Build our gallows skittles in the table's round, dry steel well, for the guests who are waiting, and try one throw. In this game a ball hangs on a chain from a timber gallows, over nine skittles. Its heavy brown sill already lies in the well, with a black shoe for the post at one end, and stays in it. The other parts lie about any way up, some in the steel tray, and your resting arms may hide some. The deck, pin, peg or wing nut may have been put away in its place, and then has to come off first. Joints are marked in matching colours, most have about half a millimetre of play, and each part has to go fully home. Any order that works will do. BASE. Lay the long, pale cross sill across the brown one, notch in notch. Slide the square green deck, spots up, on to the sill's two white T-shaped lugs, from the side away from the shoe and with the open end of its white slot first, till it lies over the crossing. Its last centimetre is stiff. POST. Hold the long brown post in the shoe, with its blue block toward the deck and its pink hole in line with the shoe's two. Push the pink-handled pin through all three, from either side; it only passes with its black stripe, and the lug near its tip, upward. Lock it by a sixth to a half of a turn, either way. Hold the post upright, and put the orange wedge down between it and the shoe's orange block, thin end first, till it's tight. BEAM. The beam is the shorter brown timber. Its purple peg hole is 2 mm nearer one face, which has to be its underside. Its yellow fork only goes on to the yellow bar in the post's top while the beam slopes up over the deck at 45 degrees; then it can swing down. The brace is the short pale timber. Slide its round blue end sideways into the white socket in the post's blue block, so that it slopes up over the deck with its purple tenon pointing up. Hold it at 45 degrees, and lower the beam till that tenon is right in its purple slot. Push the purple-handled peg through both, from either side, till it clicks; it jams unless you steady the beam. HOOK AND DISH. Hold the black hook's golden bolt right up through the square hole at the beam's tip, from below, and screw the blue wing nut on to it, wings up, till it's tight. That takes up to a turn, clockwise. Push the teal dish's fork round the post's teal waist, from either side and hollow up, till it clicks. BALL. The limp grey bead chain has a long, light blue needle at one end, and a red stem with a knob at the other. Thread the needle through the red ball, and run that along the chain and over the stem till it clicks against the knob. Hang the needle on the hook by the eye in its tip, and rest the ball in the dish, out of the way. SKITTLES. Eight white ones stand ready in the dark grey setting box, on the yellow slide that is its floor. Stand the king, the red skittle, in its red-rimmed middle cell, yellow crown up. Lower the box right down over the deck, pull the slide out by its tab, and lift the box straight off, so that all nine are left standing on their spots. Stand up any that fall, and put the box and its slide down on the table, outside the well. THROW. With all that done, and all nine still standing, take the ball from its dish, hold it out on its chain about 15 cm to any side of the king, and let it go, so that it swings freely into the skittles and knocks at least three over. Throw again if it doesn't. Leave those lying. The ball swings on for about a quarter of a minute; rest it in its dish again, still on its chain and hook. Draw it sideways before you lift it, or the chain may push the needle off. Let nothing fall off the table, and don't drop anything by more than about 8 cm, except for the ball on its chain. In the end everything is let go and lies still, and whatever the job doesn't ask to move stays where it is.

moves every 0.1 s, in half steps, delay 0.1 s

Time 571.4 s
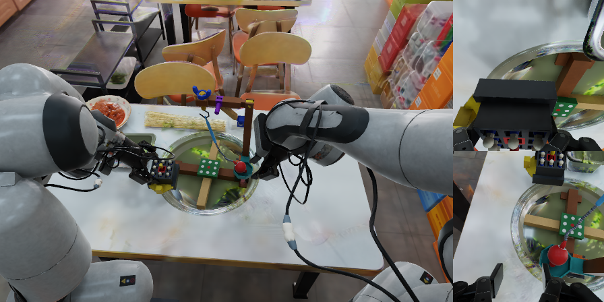C551 R520686378453588505495492600036e579571274 L445713395562578499506497600078e426577313

R512474481504486480500 L555500544
R511474483506486480500 L560502549496504500490
R513476485506484476500 L564500553496504500490
R515476485508482473500 L574498560
R513476487506488478500 L556494551
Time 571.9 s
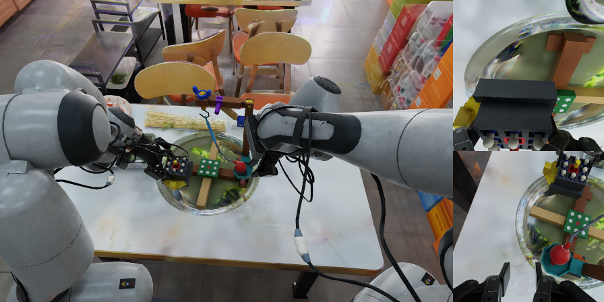C551 R519685377465594503481489598035e578571273 L457716401562579496511496599078e429580319

R511478487508488479500 L560490553496502500490
R513478489510486477500 L564488553496504500490
R515478489510482473500 L574486560
R513478489508488479500 L558484551
R511480491510488477500 L562486551496502500490
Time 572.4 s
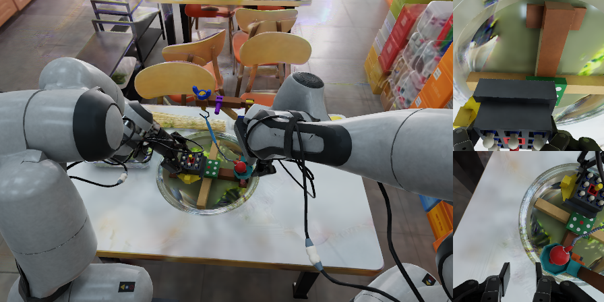C551 R518683376476597505469487594035e577571272 L469718409561579494515497599078e432584325

R512482495512484475500 L566486553496502500490
R512482495514484473500 L566484553496502500490
R506484498516480469500 L555506546
R504486502521476464500 L537530537
R498492506523472462500 L518526527
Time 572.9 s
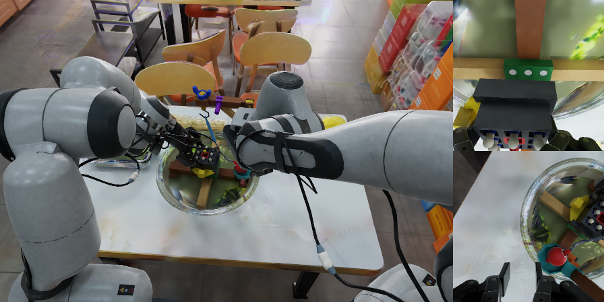C551 R517683376489599511453486587035e575571271 L480720415561579492518497598078e435587331

R491498511525470460500 L506512521
R485506517527470460500 L502492520
R480514525529470462500 L503478518
R471524532531470464500 L503472516
R467532534531468466500 L503472514
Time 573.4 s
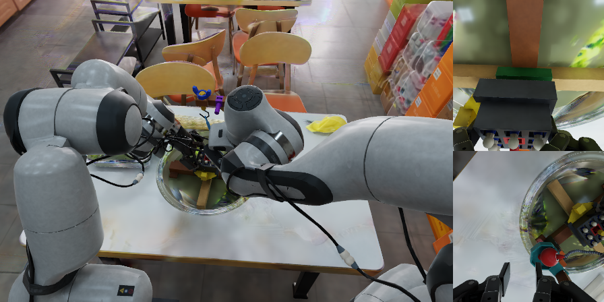C551 R512684377508596526432486572035e570571273 L481725416561579491517498598078e435590335

R459542537531468466500 L503476510
R453546536531466468500 L502480502
R445554538532466470500 L500486496
R439560539532466472500 L499490492
R453546532524476482500 L495494492
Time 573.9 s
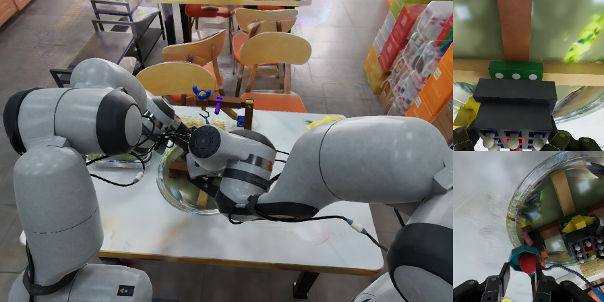C551 R503693381519586547415491552035e562572280 L482722418562578492516498599078e435590335

R449550532521478486500 L494496494
R445550534521476486500 L492500493
R445548534523476488500 L492502493
R438558527521476488500 L494504494
R434564525521476488500 L496502494
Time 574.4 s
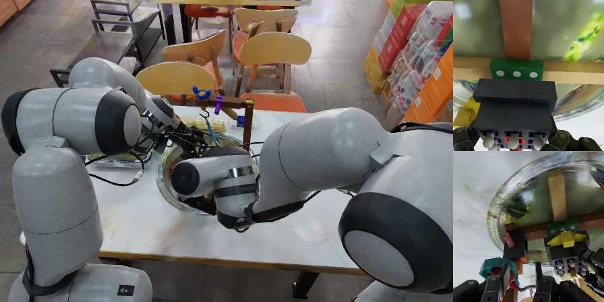C551 R494704384519579559407495537035e553576291 L481721418562578492516498599078e435590334

R434564525523476488500 L498502494
R446550522519482491500
R450542520517486493500
R456532521516488495500
R460524519516488497500
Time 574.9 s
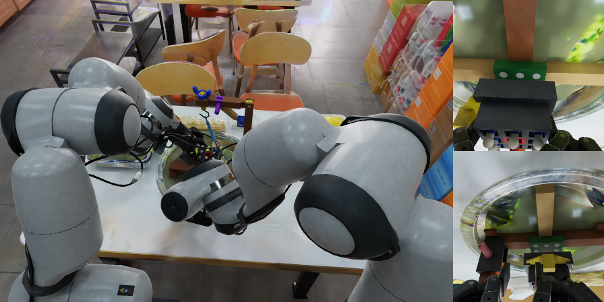C551 R485715386517572567403500525035e543582301 L481721417561578491516498599078e435590334

R467522515514490499500
R471518514512490499500
R477512514512492501500
R479508514512494501500
R481506513510494501500
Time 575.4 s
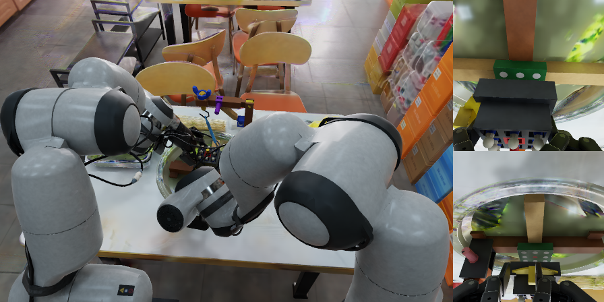C551 R481721387515569570402501520035e538585304 L481721417561578491516498599078e435590334

R481504513510494501500
R481504513510494501500
R485502511510496503500
R487498509510496503500
R491494509508498503500
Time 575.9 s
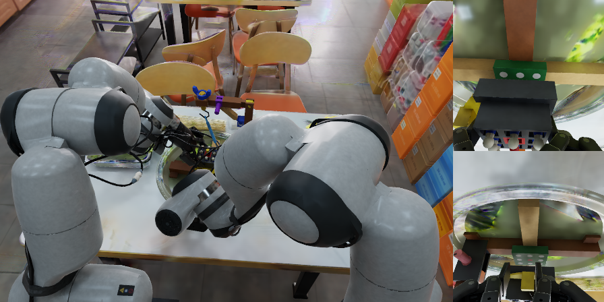C551 R479723388514568572402502518035e536587306 L481721417561578491516498599078e435590334

R493492509508498503500
R493490509508498503500
R495490510508498503500
R496492506506498502500
R498496504
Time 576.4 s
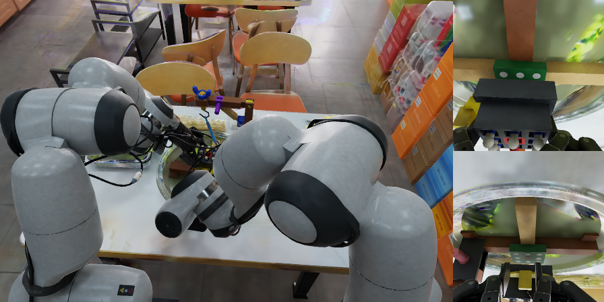C551 R478722389513566574401501517035e536588306 L481721417561578491516498599078e435590334

R498498500
hold
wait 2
L498506502
L500512502502500498490
L500518502
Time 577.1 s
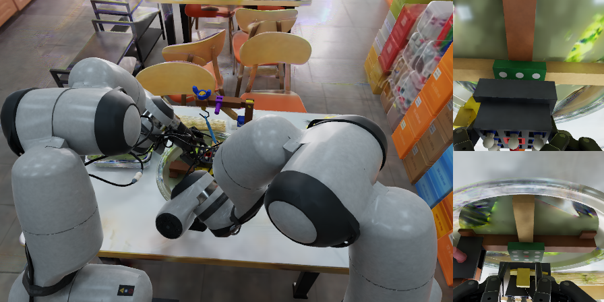C551 R478722389513566574401500516035e536588306 L481722417561579491516498599078e435590334

L500522502
L502524502
L504520504
L506516506
L505512508
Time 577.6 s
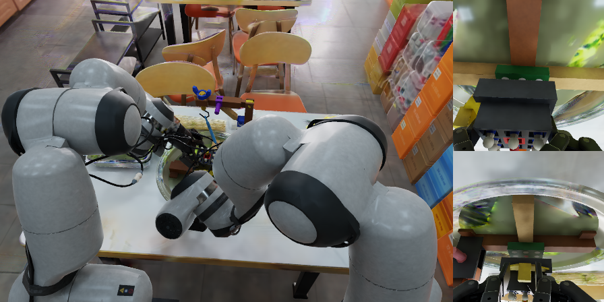C551 R478722389513566574401500516035e536588306 L480724416560579491516499599078e435590334

L505510508
L505508508
L505506510
L505502510
L503500510
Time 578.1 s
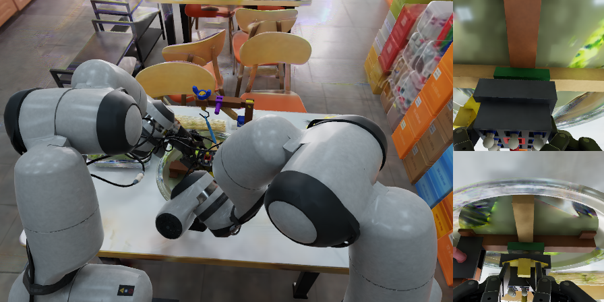C551 R478722389513566574401500516035e536588306 L481725416561579492517498599078e435591335

L501498508
L500498504
hold
hold
hold
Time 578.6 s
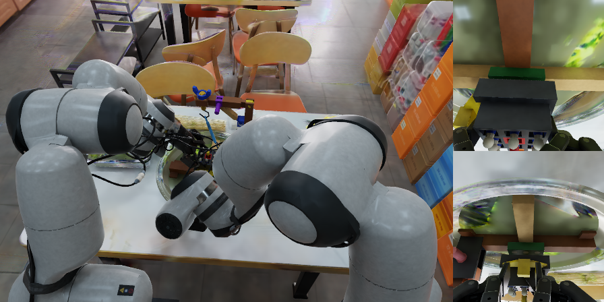C551 R478722389513566574401500516035e536588306 L481725418562578492516497599078e435592336

hold
L500498496
L500498496
L500504496
L500510496
L500510496
L500508496
L500504498
hold
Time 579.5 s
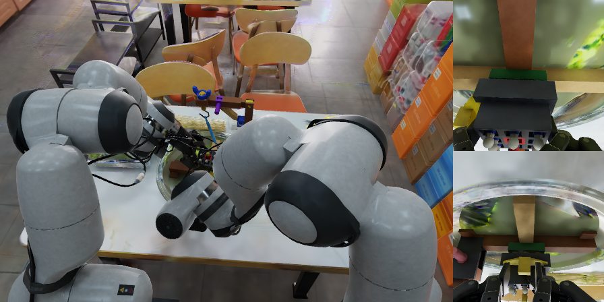C551 R478722389513566574401500516035e536588306 L481726417562578492516497599078e435592336

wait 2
L498502500
L498504500
L498508500
L500510500
L500512500
L500514502
L500514502
L498514504
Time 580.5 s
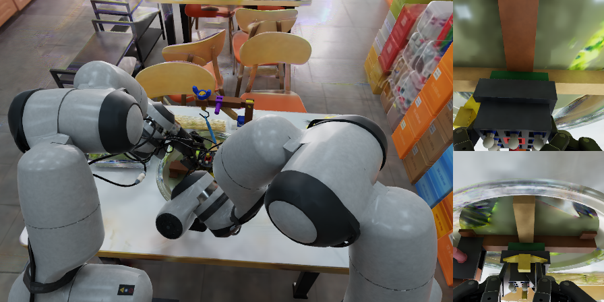C551 R478722389513566574401500516035e536588306 L481728417562578491517498599078e435593337

L498514504
L500514506
L500516506
L500522506
L500520504
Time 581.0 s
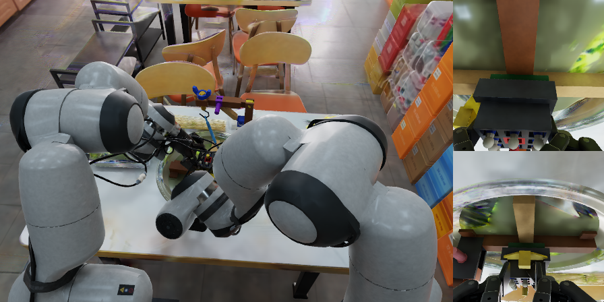C551 R478722389513566574401500516035e536588306 L481729417562578492516497599078e435593338

L500524504
L500524502
L500522502
L498522500
L496522498498500502490
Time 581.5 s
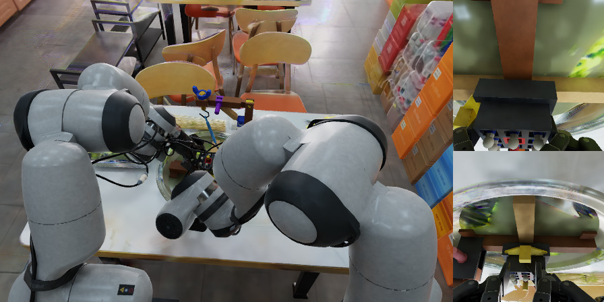C551 R478722389513566574401500516035e536588306 L481732417562578492516497599078e435595339

L494522498
L494524496498502504490
L492526495
L491530493498502506490
L491530493498502506490
L491530493498502506490
L491530493498502506490
L491530493498502506490
L500500500500500500490
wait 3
R503514518
R505530537
R505532537
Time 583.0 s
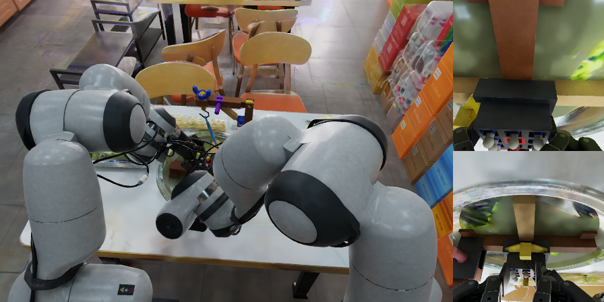C551 R478722390513565575401501516035e536588307 L481733417562578492516497599078e435596340

R503544544
R494548546
R488550547
R486548547
R485542539
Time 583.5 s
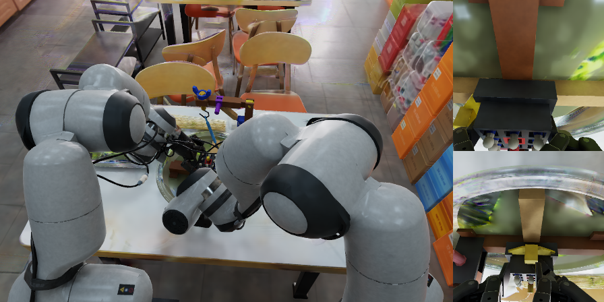C551 R481727395514565575401501517035e535590310 L481733417562578492516497599078e435596340

R485536535
R486532531
R486532531
R486532531
R488532531
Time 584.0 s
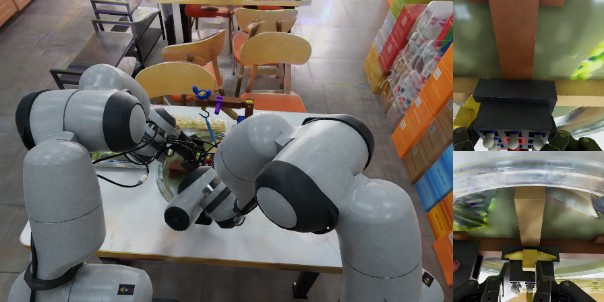C551 R481730398514565575401501517035e534593313 L481733417562578492516497599078e435596340

R488532531
R488528527
R488528527
R488528525
R488528525
R488528525
R488528525
R488528525
R488528525
R480502496500500504500
R473476466
R474482472
R481490480
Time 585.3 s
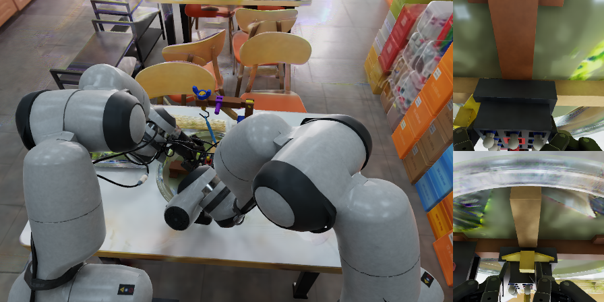C551 R478729397511565575401500515035e533593313 L481733417562578492516497599078e435596340

R498500496
R508510505
R509514511
R509518515
R507522517
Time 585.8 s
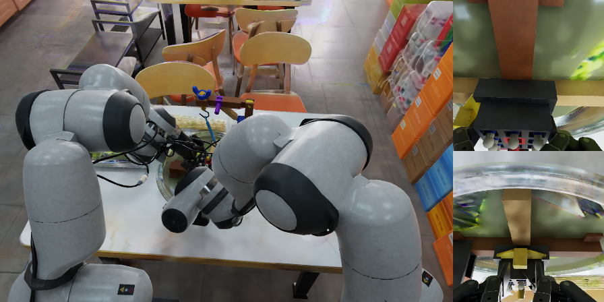C551 R478728397511565575401499515035e533593312 L481733417562578492516497599078e435596340

R505522514
R501522512
R497522510
R495520510
R493520509
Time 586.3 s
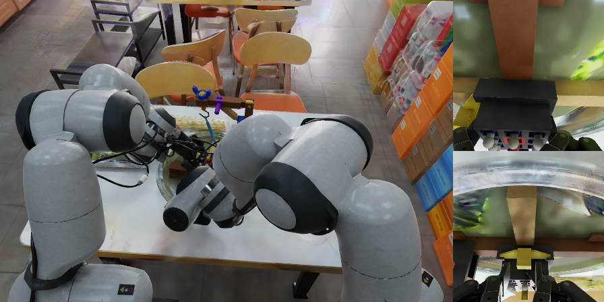C551 R480729397512565575401500516035e533593313 L481733417562578492516497599078e435596340

R493516509
R491512507
R492508505
R492502501
R494498498
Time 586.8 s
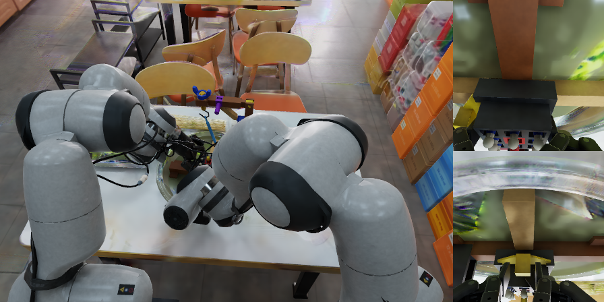C551 R479731399512565575401499517035e532595314 L481733417562578492516497599078e435596340

R498496496
R502496496
R504496498
R506496498
R508500503
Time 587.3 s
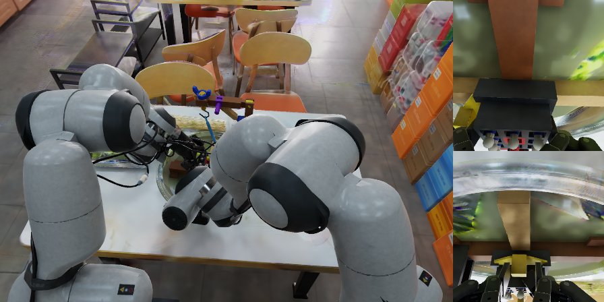C551 R478731399512565575401499517035e532595314 L481733417562578492516497599078e435596340

R509504507
R511506509
R511510511
R509512513
R509516515
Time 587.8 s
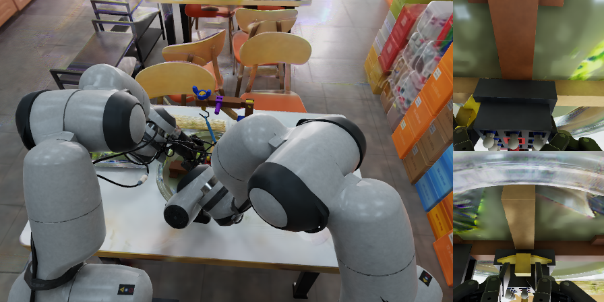C551 R480732400513565575402500518035e532595314 L481733417562578492516497599078e435596340

R503514512
R499512510
R495508508
R496508506
R496506506
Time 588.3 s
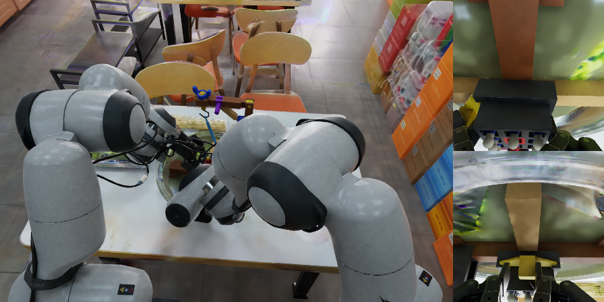C551 R481733401514566574402500518035e532596315 L481733417562578492516497599078e435596340

R496506506
R498504506
R498502504
hold
hold
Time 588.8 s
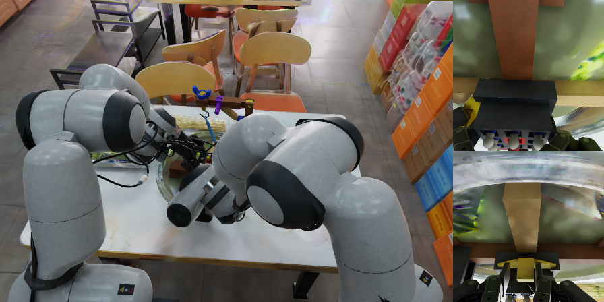C551 R481734402513566574401500517035e532596315 L481733417562578492516497599078e435596340

hold
hold
hold
hold
hold
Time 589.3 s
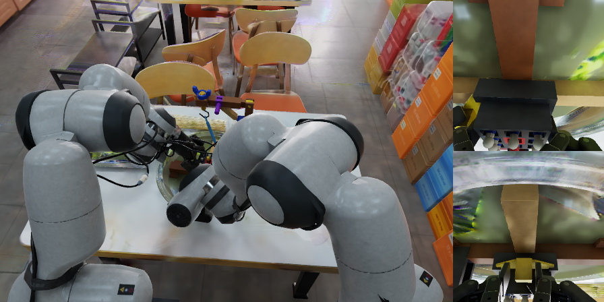C551 R480733402512566574401499517035e532596316 L481733417562578492516497599078e435596340

hold
R502498502
R500500504
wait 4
R500500500500500498464
R500502500500500498464
R500502500500500498466
R502502500500500498479
